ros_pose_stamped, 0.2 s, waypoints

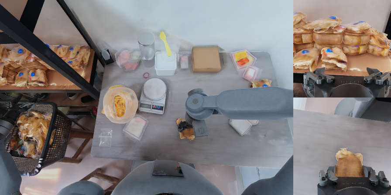R 248 -120 72, -18 0 -98, -13 99 2, 65. L 412 730 181, 92 -2 -40, 0 -100 6, 103. Camera 155 11 873, 33 11 -94, 4 -99 -10
right_pose: {position: {x: 0.2477, y: -0.1197, z: 0.0720}, orientation: {x: 0.066, y: -0.994, z: -0.005, w: 0.090}}
right_gripper: {position: 0.0652}
left_pose: {position: {x: 0.4121, y: 0.7300, z: 0.1810}, orientation: {x: 0.836, y: 0.017, z: 0.548, w: 0.026}}
left_gripper: {position: 0.1025}

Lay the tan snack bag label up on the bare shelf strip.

right_pose: {position: {x: 0.2658, y: -0.0536, z: 0.1870}, orientation: {x: 0.043, y: -0.957, z: -0.286, w: 0.026}}
right_gripper: {position: 0.0248}
left_pose: {position: {x: 0.3616, y: 0.5658, z: 0.2187}, orientation: {x: 0.794, y: -0.045, z: 0.561, w: 0.228}}
